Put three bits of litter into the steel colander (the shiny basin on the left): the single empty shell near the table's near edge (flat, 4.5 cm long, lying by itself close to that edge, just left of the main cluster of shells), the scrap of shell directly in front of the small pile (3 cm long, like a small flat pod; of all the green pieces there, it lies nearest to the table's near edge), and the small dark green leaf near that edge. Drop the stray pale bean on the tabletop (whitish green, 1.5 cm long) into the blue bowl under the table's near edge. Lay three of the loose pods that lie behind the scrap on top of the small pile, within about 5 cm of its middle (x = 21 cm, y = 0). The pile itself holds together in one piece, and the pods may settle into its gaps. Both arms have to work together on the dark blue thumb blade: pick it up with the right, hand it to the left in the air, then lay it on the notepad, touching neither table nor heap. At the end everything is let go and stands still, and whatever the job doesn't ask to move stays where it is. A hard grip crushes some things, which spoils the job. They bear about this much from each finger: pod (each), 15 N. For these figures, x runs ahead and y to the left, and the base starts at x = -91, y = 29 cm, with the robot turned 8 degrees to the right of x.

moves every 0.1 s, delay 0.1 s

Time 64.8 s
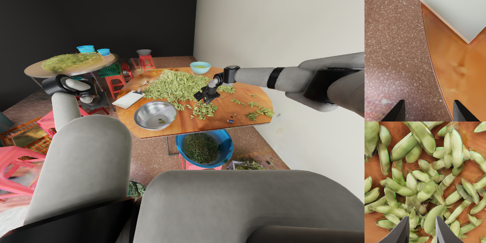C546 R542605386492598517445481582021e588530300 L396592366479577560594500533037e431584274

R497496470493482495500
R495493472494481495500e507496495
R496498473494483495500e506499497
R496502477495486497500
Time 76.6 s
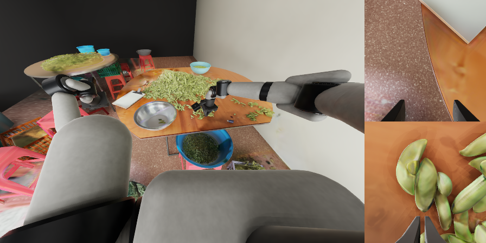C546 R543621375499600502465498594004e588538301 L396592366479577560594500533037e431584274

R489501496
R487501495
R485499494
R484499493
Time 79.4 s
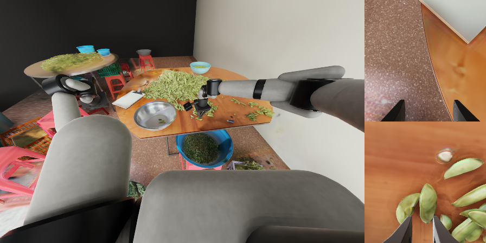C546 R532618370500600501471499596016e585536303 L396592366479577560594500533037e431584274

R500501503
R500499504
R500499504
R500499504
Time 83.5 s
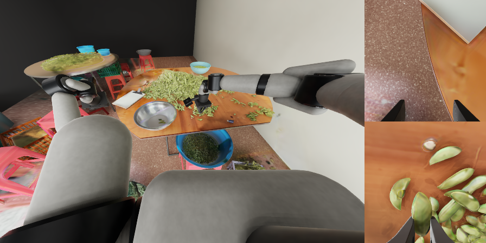C546 R533611373498600507472492596012e586533302 L396592366479577560594500533037e431584274

R530496528517507503500
R526498527515506503500
R525501526514505503500
R523507523508503501500
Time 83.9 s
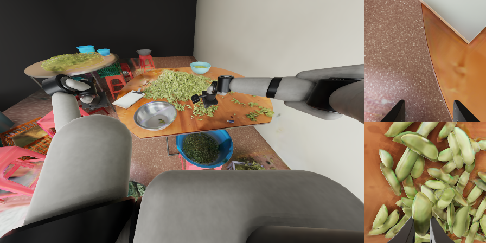C546 R543609384495596529482470594012e592535299 L396592366479577560594500533037e431584274

R521512520
R512511514
R501511505
R493506501500498501508
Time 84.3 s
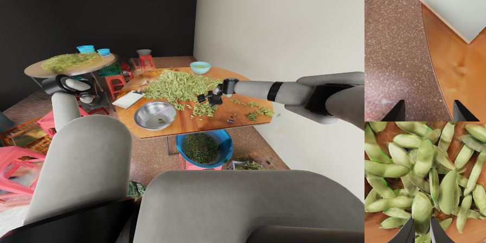C546 R552614391497594534485466593012e593538299 L396592366479577560594500533037e431584274

R495501502501498501508
R499498503502499500505
R500498503
R499499502
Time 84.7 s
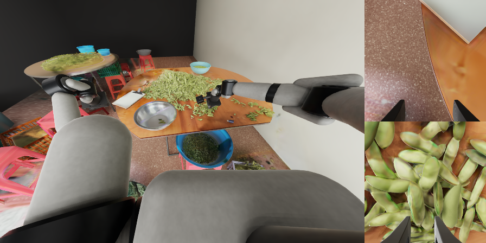C546 R550615391495594533484466593019e593539299 L396592366479577560594500533037e431584274

R499499502
R505487499498494499500
R512476497495489498500
R525474495494488496500
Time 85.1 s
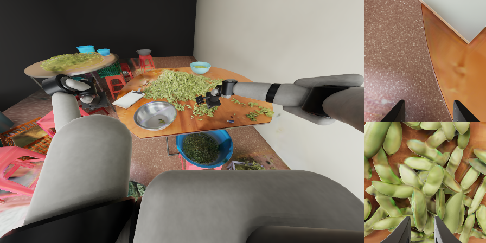C546 R549614389493595530478469592019e593538299 L396592366479577560594500533037e431584274

R535472498496489496500
R538485493494488496500
R539493492494488496500
R539497491494488496500
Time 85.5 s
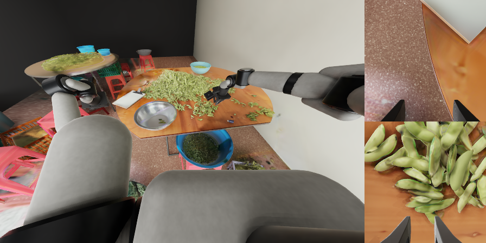C546 R561605388493597522459477588019e597532295 L396592366479577560594500533037e431584274

R538497490493488496500
R538497490493488496500
R538498490494488496500
R538499490494488496500
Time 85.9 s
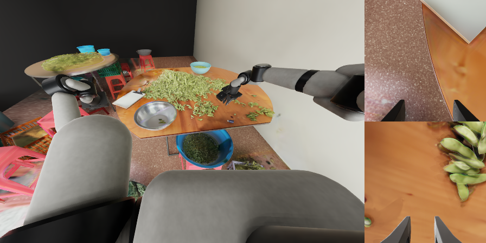C546 R575604384494599513442486581019e600531294 L396592366479577560594500533037e431584274

R537499489493488497500
R522499493495493498500
R515504495496495498500
R511506495496492499500
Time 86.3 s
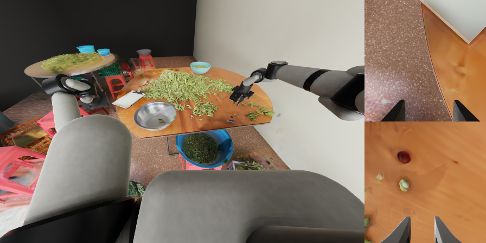C546 R589603381498600506433494574019e600532294 L396592366479577560594500533037e431584274

R517508494496493499500e498510505
R511506495498497499500e500506502
R504509496
R501510498
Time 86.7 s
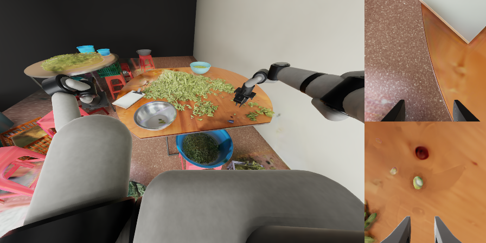C546 R593605380498600502427497568019e599535296 L396592366479577560594500533037e431584274

R501509501
R501510500
R500509499
R498507500
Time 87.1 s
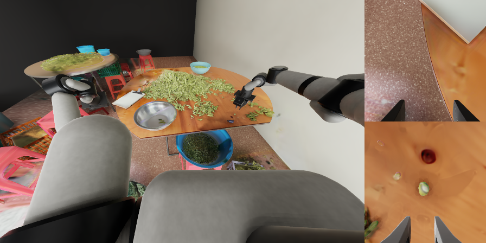C546 R594609379499600502427498569019e599536296 L396592366479577560594500533037e431584274

R499507501
R499507501
R499504500
R498500500
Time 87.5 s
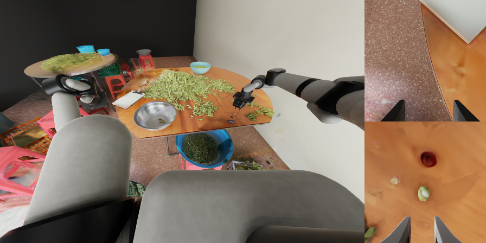C546 R594612379499600502427498569019e598538297 L396592366479577560594500533037e431584274

R498499500
R498499500
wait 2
R498510499
R495522498
R497525496
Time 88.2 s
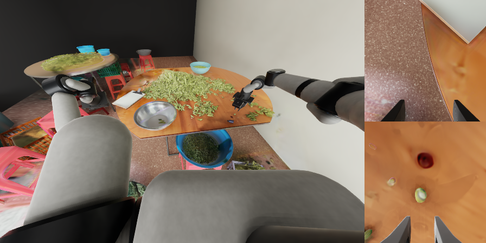C546 R594613380498600503428497569019e598539297 L396592366479577560594500533037e431584274

R496523496
R497513500
R498508501
R500503501500500500495
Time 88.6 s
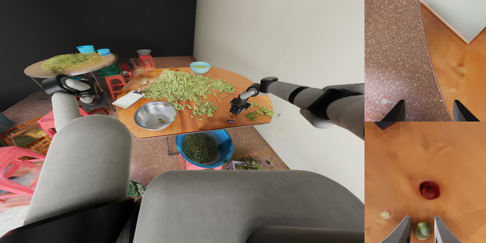C546 R592622378499600502427498568019e598542297 L396592366479577560594500533037e431584274

R501501500500500499495
R500501500499500500493
R500500500500500500494
R500501499500500500495
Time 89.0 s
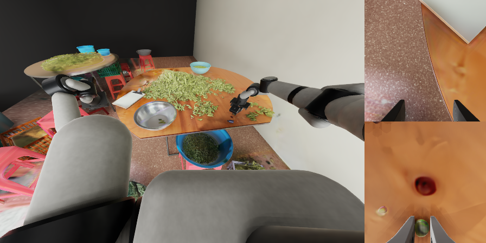C546 R592622379498600502427497569011e597543298 L396592366479577560594500533037e431584274

R501500499500500499495
R500500500500500500495
R500500500500500500495
R500500500500500500506
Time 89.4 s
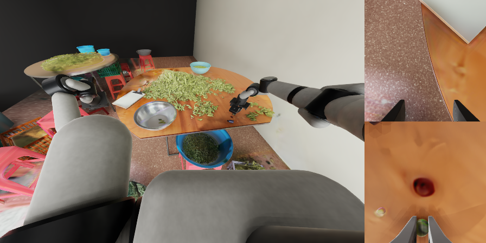C546 R592622379499600502427498568009e597543298 L396592366479577560594500533037e431584274

hold
R500490500
R500481500
R501472500
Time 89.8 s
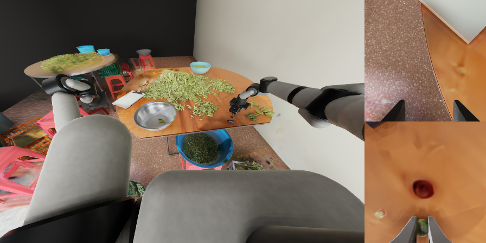C546 R592621378498600501427498568009e598542298 L396592366479577560594500533037e431584274

R503465502
R503475503
R503489501
R501497500
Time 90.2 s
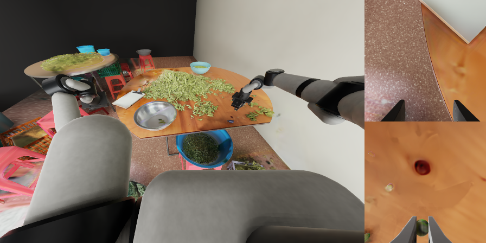C546 R592611379498600503427497568009e599538296 L396592366479577560594500533037e431584274

hold
hold
hold
hold
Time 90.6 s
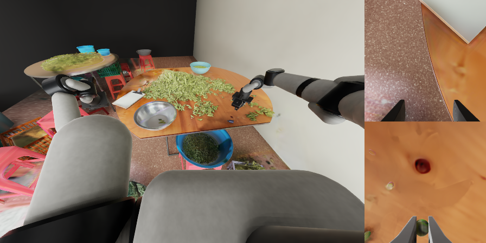C546 R592611379499600502427497568009e599537296 L396592366479577560594500533037e431584274

hold
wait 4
R492499489500507500500
R484498477500513500500
R482496472500515500500
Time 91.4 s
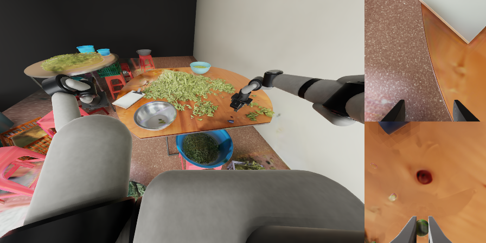C546 R589614375499600500432499573009e601535293 L396592366479577560594500533037e431584274

R488491476502517500500
R486491477502517500500
R483493475502516500500
R482495475501516500500
